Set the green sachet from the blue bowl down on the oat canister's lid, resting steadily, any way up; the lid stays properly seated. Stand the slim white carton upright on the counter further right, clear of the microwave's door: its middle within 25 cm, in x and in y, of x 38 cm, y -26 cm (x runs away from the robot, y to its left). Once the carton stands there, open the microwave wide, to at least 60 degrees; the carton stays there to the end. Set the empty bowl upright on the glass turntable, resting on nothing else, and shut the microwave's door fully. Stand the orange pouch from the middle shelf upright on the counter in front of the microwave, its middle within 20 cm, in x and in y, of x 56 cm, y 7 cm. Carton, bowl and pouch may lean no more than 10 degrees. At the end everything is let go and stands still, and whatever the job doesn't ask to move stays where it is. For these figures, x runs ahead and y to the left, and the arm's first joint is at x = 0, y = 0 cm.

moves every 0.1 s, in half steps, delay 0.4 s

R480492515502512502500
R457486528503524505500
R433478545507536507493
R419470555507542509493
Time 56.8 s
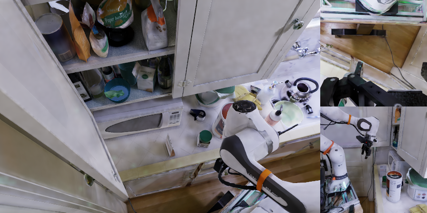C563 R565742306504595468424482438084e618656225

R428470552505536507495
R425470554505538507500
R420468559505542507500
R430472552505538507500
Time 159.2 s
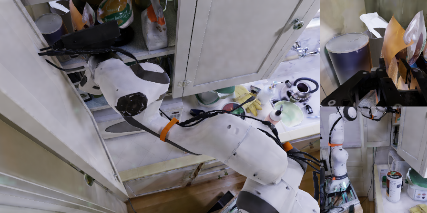C563 R437633385449522583586511550024e566650276

R503498496
R503500496500500500477
R504502499500500500477
R504502499500500500479
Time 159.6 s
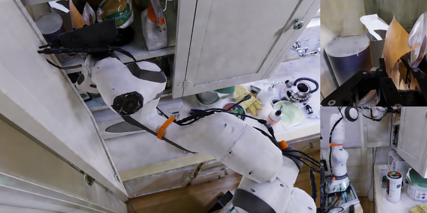C563 R436632387450521584586512549024e564651278

R504502499500500500488
R502502498500500500490
R503502496500500500491
R503502496498500500491
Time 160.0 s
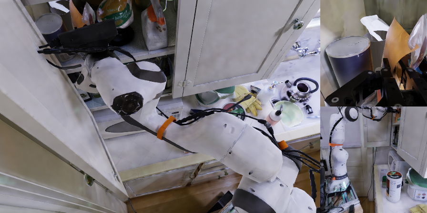C563 R436632387450521584586512549011e564651278

R503502496
R503502496
R503502496
R503502496
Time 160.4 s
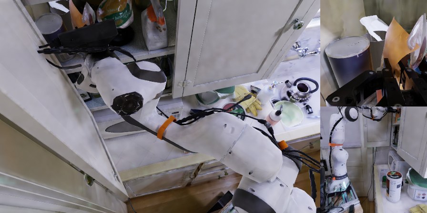C563 R436632387450521584587512549009e564651278

R503498496
R503492496
R503486496
R500480498
R500482498
R498484498
R498486500
R496488499
R496488501
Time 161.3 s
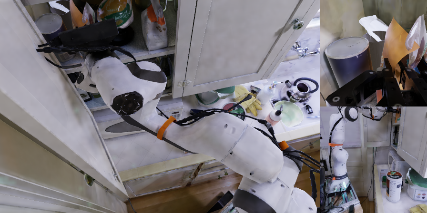C563 R436631387450521584587513548009e564651277

R496488501
R496488501
R496492501
R496496501
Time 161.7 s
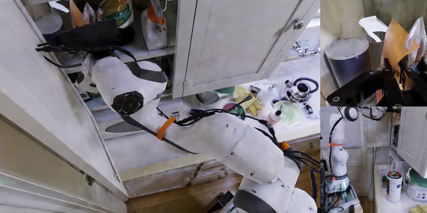C563 R437631386450521584587513548009e565651277

R495500503
R495502505
R497502506
R497502506
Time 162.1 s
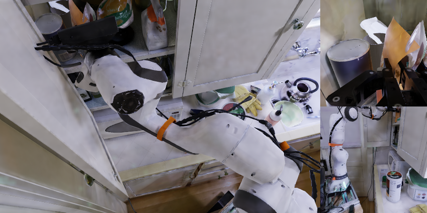C563 R437629386450522584587512549009e565651277

R497500504
hold
hold
hold
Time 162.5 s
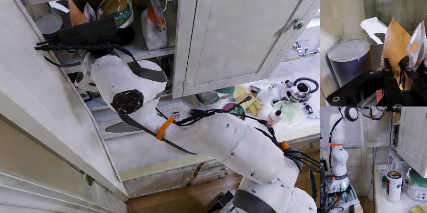C563 R436629386450522584587512549009e564651277

hold
hold
hold
R511500477
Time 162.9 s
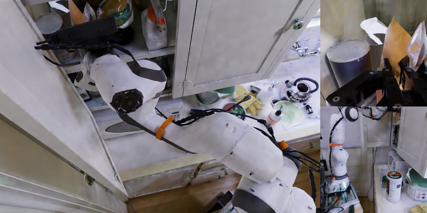C563 R436629387450522584587512549009e564651277

R523498455
R536498435
R551500417
R563504402
R572510396
R570516407
R576524410
R580530411498506500491
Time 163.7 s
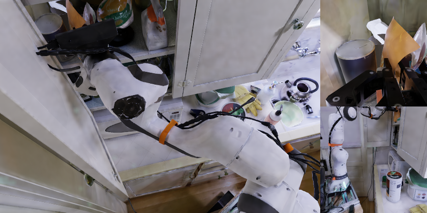C563 R437627380448521583586512550009e567650275

R584534409500508500491
R576532424500506500491
R583544434500508500491
R591556443500512500491
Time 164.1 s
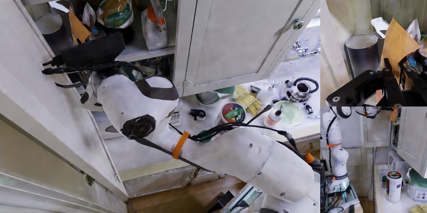C563 R442626368448521583585512551009e576646267

R599568444500514500491
R588560454500512500491
R587566456500512502491
R591572459502514502491
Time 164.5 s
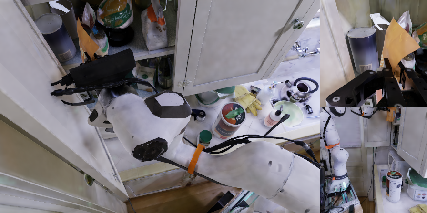C563 R449628358449521584586512549009e586644260

R595580460502514502491
R584570466502512502491
R577576471502510502491
R572584476502510502491
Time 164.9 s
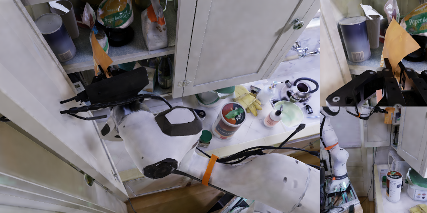C563 R458635352453521586588511545009e594644254

R570596480504510503491
R561582485504510503491
R555586486504508503491
R548588489504506503491
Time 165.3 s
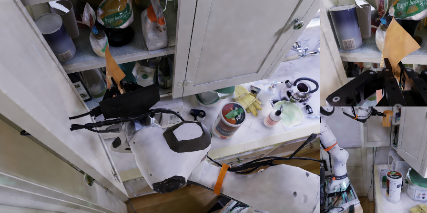C563 R465644348457522587590511542009e601645249

R546598491504506503491
R540584492503504505492
R540586492
R538588491
